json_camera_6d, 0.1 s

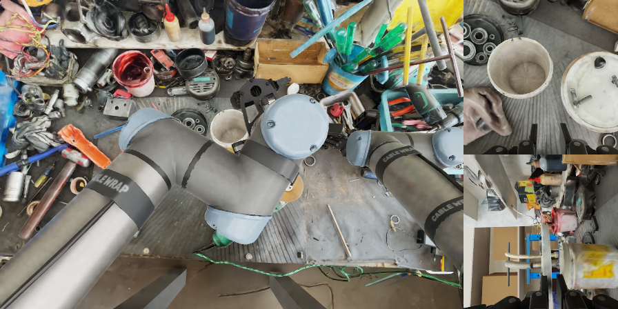R 180 -66 693, -94 -32 9, 0 27 96, 13. L 63 -32 625, -4 1 100, 93 -36 4, 26. Camera 793, 0 -26 -97
{"right": {"position": [0.180, -0.066, 0.693], "rotation": [0.329, -0.908, 0.259, -0.002, 0.273, 0.962], "gripper": 0.013}, "left": {"position": [0.063, -0.032, 0.625], "rotation": [-0.364, -0.931, -0.007, 0.931, -0.364, 0.037], "gripper": 0.026}}

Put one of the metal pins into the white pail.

{"right": {"position": [0.190, -0.066, 0.692], "rotation": [0.333, -0.907, 0.258, -0.003, 0.273, 0.962], "gripper": 0.000}, "left": {"position": [0.102, -0.068, 0.638], "rotation": [-0.539, -0.815, 0.212, 0.842, -0.517, 0.152], "gripper": 0.019}}
